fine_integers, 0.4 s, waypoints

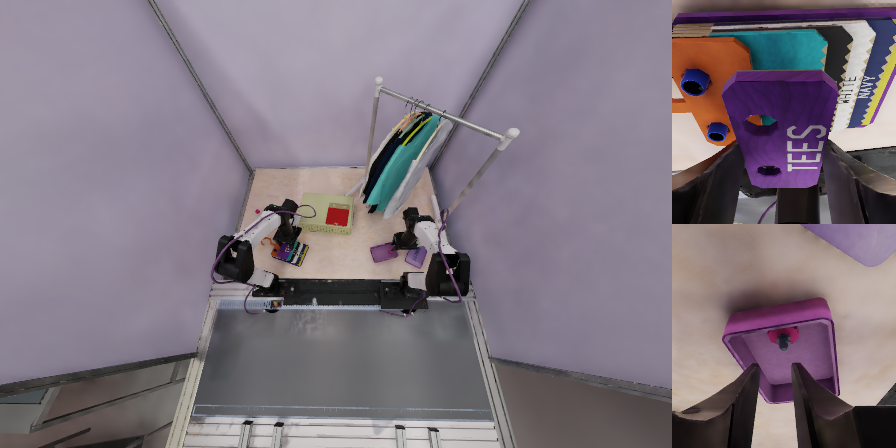R 193 -272 58, 0 0 -100, -100 -1 0, 24. L 194 254 77, 0 5 -100, -33 -94 -5, 54. Camera -164 -15 962, 47 3 -88, 1 -100 -3
19319,-27154,5807,-22237,22096,0,2445,19375,25387,7695,-30459,5110,137,5376

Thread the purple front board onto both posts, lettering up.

19541,-27083,5063,-21675,22454,-214,2430,19530,25808,7675,-30797,5425,180,4004
